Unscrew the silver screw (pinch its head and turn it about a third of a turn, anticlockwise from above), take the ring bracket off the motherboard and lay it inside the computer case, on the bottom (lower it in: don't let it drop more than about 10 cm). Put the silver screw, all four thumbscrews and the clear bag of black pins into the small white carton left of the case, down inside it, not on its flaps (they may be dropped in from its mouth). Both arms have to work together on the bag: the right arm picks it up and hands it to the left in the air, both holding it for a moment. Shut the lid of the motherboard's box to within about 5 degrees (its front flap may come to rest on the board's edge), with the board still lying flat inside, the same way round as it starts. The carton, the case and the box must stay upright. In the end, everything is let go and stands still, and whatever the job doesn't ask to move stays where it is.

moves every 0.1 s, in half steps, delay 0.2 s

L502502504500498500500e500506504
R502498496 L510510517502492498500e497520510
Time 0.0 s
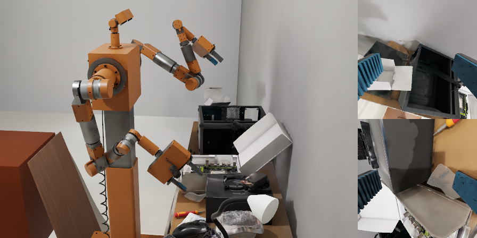C520 R511693595577564491437577507088e414695647 L551613781576564492521464409088e521636763

R501498494 L520518536504482496500e492542523
R500498496 L526526552505474493500e488562538
L527532567509470491500e479578549
L529534579515466486500e468592558
L527534584518466484500e457604569
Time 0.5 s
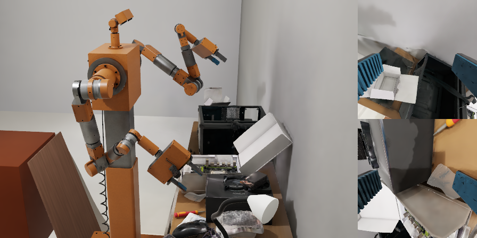C520 R511693595577564491437577507088e414695647 L558616792580559509535466412088e517647771

L521532580524468481500e444608576
L514526573530472477500e428610582
L508522555531480474500e415606588
L502518534533490474500e405598593
L497518508538500476500e393586594
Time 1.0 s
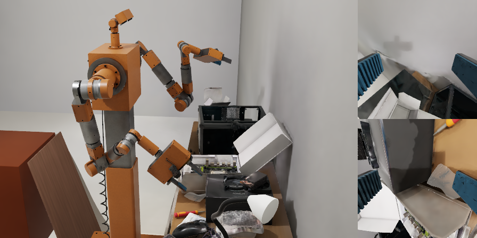C520 R511693595577564491437577507088e414695647 L564620811584533543551475418088e502672790

L492520481538510476500e385576593
L487526455534518478500e383562589
L481534436530526483500e386546585
L473540418527532487500e390532580
L466548411523534491500e397520573
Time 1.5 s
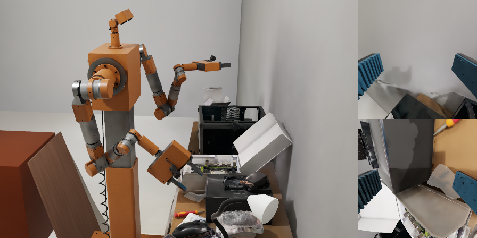C520 R511693595577564491437577507088e414695647 L562623803593497537537493407088e476690813

L460550410517534494500e408510564
L459550418514532498500e421504555
L460544432510528501500e436500543
L467534451506520501500e453498531
L479522472502510502500e474498517
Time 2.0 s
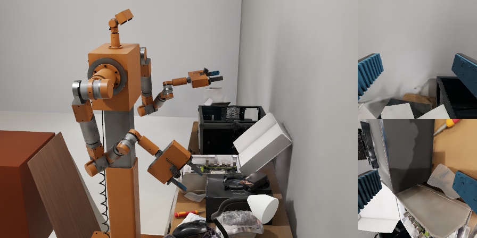C520 R511693595577564491437577507088e414695647 L552634780599487505506507400088e454694829

L493508493e490500505
hold
L498500504
L498500504
L500500504
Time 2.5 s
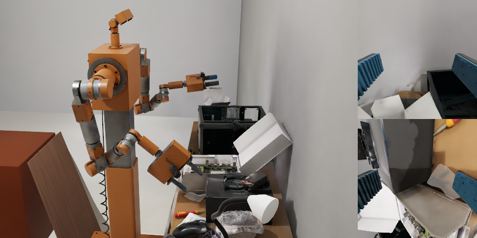C520 R511693595577564491437577507088e414695647 L549636776599487500502508400088e449693834

hold
L500500502e497498506
L503500506504502498500e494492519
L505500512510502495500e490486533
L508500517515502494500e489480547
L510500521521504494500e486470560
L511500523525506491500e484462572
L513502523529508491500e483450580
L512502521535512490500e483438588
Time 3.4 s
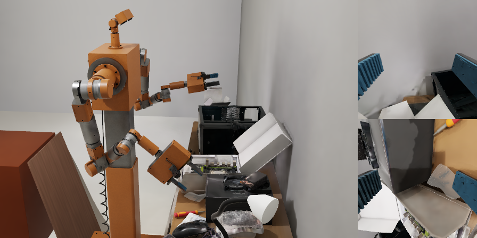C520 R511693595577564491437577507088e414695647 L552636780598481494498523403088e446686846

L512502519539516490500e484426594
L512506515544518493500e490414594
L511508509546520495500e496400593
L510510503550524495500e501388588
L508516497554528498500e507374584
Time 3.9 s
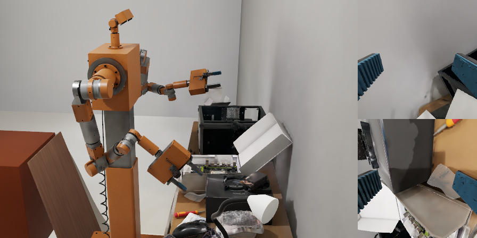C520 R511693595577564491437577507088e414695647 L555637783594480471487556418088e443666868

L505520493555532502500e516364575
L503524490557534504500e527356561
L498528486559536506500e539350548
L494530481559538510500e552346533
L491532477562536513500e564348515
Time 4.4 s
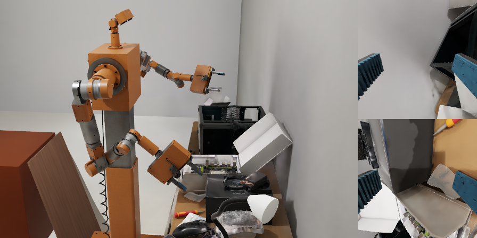C520 R511693595577564491437577507088e414695647 L555643780579505439466587464088e449631885

L487532473562536513500e574352496
L480534466560538516500e582364479
L480526464560536514500e590368462
L473522459558536514500e595376446
L469520455556536514500e599392431
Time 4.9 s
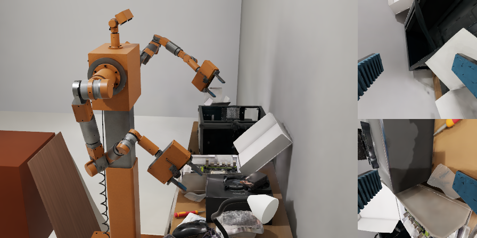C520 R511693595577564491437577507088e414695647 L551652774552552433452583528088e467595884

L462518450554534512500e600406419
L458514444551532511500e601420407
L451510439549532509500e598436397
L447508435545532507500e593450391
L443506436541532508500e586464388
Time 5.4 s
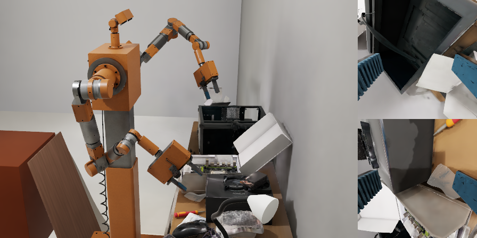C520 R511693595577564491437577507088e414695647 L540656761527586456460551576088e492571863

L439502436537530506500e578476387
L435500439533528505500e570486388
L435498443528526503500e561494391
L436496447524524501500e553502396
L438496450522522502500e544508403
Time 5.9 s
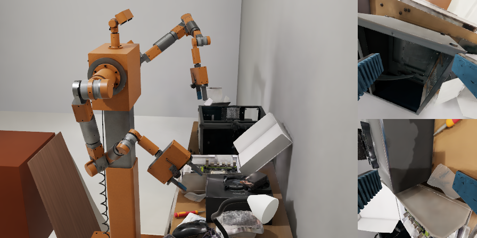C520 R511693595577564491437577507088e414695647 L524656746514597483481520596088e511564836

L443494458518520502500e537512412
L448494463514518502500e528512425
L455494471512516501500e521512435
L463496478508512501500e517512448
L474496483504508502500e510508465
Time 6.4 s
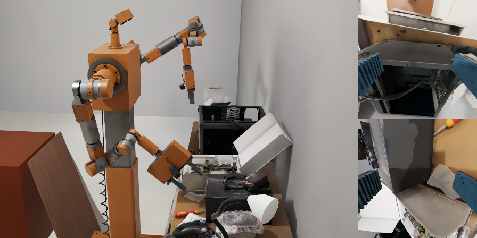C520 R511693595577564491437577507088e414695647 L510654737511599497498503600088e520566815

L485498492e506504479
L494500497e503502490
hold
hold
hold
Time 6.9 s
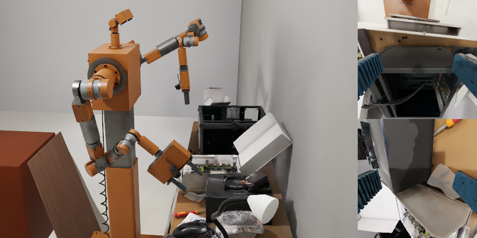C520 R511693595577564491437577507088e414695647 L507654735511599499501501600088e522567809

hold
L500500500502500500460
L500500500502500500460
L500500498500500500460
L500500500500500500460
L500500500500500500469
L500500500500500500481
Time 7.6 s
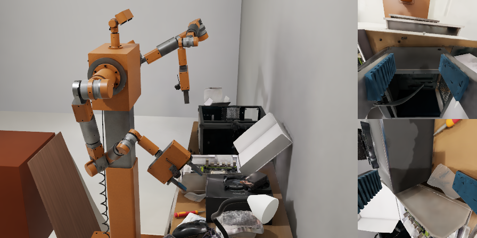C520 R511693595577564491437577507088e414695647 L507654735511599499501500600043e522567809

L500500500500500500492
L500500500500500500495
hold
hold
hold
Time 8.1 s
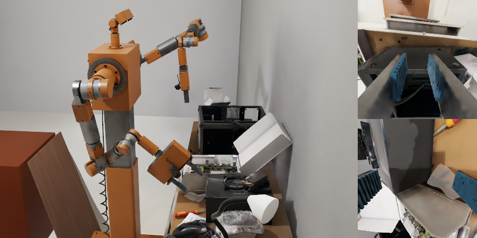C520 R511693595577564491437577507088e414695647 L507654735511599499501500600025e523569806

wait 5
L508516483e508512481
L522560441500498502500e525546437
L529616396502496504500e538592387
L522658371e533628356
L502674367e514640354
L482654387e496626374
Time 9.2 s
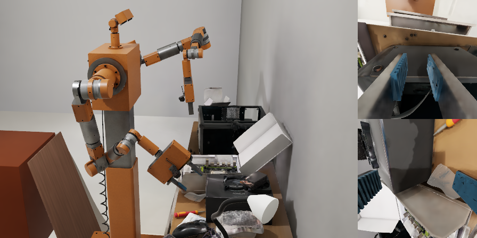C520 R511693595577564491437577507088e414695647 L514675715511599500499500600024e526582791

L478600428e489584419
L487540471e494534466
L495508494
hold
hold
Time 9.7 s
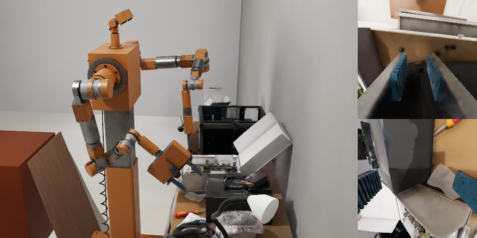C520 R511693595577564491437577507088e414695647 L510697699509600500500500600024e527604769

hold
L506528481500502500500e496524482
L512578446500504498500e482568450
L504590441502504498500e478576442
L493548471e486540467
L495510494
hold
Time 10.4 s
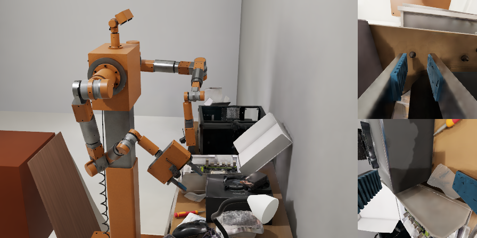C520 R511693595577564491437577507088e414695647 L512710690511599501502499600024e524612762

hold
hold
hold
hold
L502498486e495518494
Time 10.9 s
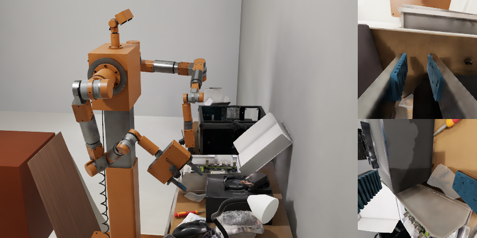C520 R511693595577564491437577507088e414695647 L512710690511599501502499600024e523615761

L504494461e486550481
L497494458e484556480
L491500477e491530489
L495502494
hold
hold
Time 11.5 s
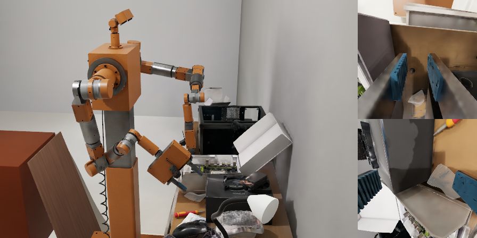C520 R511693595577564491437577507088e414695647 L513709684511599501502499600024e522621758

hold
L502500500498492500500e500502502
L508498499496470502500e500508504
L516498498494450505500e499512506
L518500498494440505500e499516506
L516500500496444504500e498516504
L510500499498464504500e498510502
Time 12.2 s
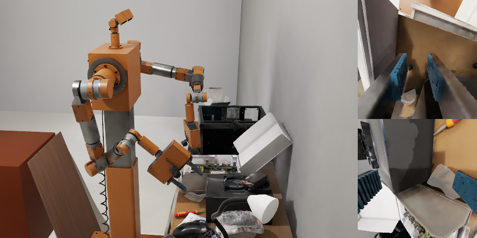C520 R511693595577564491437577507088e414695647 L515709683509600500470502595024e522623759

L504500500498486502500e500504500
hold
hold
hold
hold
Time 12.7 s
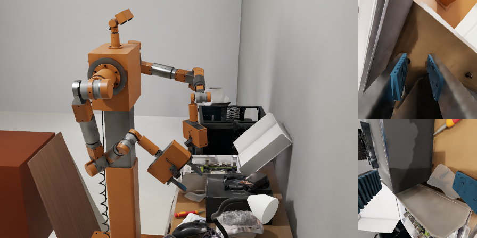C520 R511693595577564491437577507088e414695647 L517709684507600501455503589024e521625760

L504500498500492500500e498502496
L511502493498472502500e495508494
L519504490498452504500e493514493
L521508490499438506500e491518493
L521510490497436508500e491520493
L517508492499446506500e493518495
L510506497500466504500e495510494
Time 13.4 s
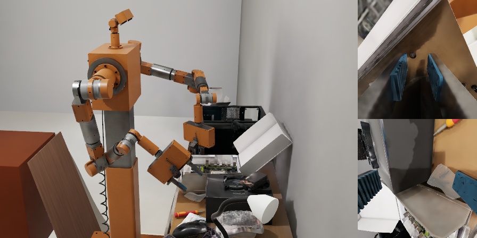C520 R511693595577564491437577507088e414695647 L522710682503600500420502560024e520628759

L502502498500488502500e498504498
hold
hold
hold
hold
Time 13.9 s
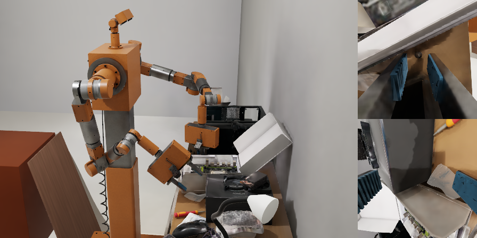C520 R511693595577564491437577507088e414695647 L524711681501600501412500547024e519630758

L500504500
L500506500
L500506500
L500506500
L500506502
L500506502
L498504500
L498504500
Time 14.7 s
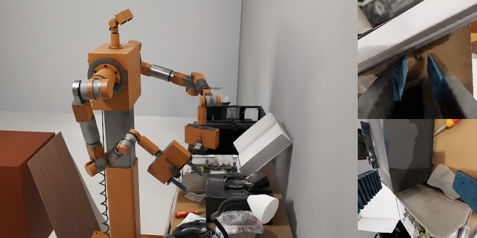C520 R511693595577564491437577507088e414695647 L523712681501600501412500547024e519631758

L500504500
L500504500
L500506502
L500506502
L500504500
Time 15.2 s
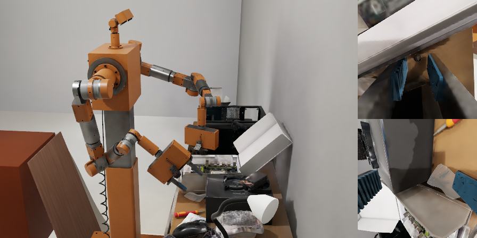C520 R511693595577564491437577507088e414695647 L523713681501600501412500547024e519631758

L500504500
L500506500
hold
hold
hold
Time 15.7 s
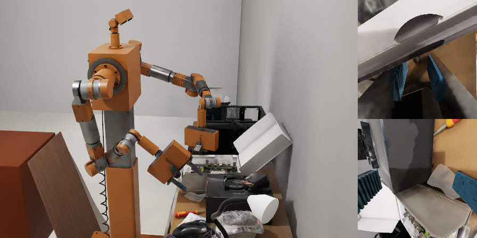C520 R511693595577564491437577507088e414695647 L523714681501600501412500547024e519632758

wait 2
L500506502
L500510502
L500512500
L500512500
L500508500500500500476
L500502500500500500476
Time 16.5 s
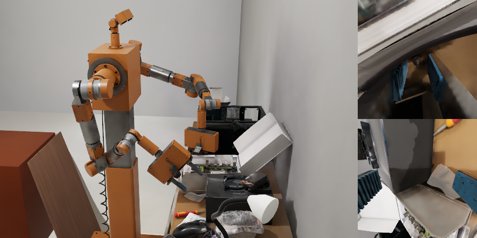C520 R511693595577564491437577507088e414695647 L523717681501600501412500547024e518633758

L500500500500500500485
L500500500500500500491
L500500500500500500491
L500500500500500500491
L500492500
L498484500
L500480500
L502478500
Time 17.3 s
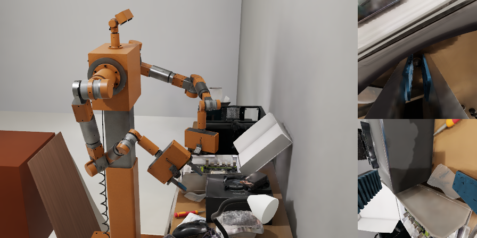C520 R511693595577564491437577507088e414695647 L523716682501600501412500548010e518633758

L502478500
L502478498
L500488498
hold
hold
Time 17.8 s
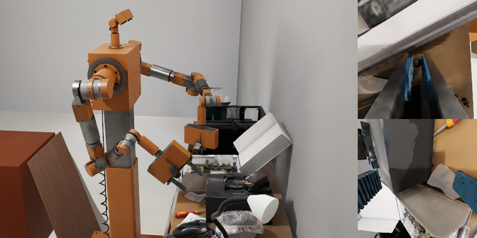C520 R511693595577564491437577507088e414695647 L523711681501600501412500548010e519629758

hold
L496466496498498500491e506484501
L479384488496496502491e516440498
L459302488e519392494
L442266500e515368490
L435288515502504496491e507376491
